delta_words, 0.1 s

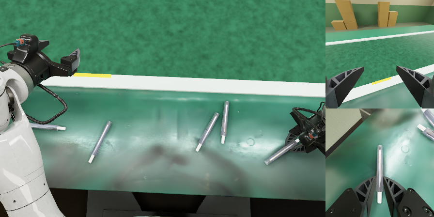R 376 876 186, -35 91 -23, -56 -1 83, 15. L -252 663 383, 27 57 77, 95 -3 -31, 90. Camera 889, 0 95 32, 100 0 0

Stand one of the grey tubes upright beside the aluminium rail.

R left 1 up 13 away 1 ccw 1 tipright 1 close 15
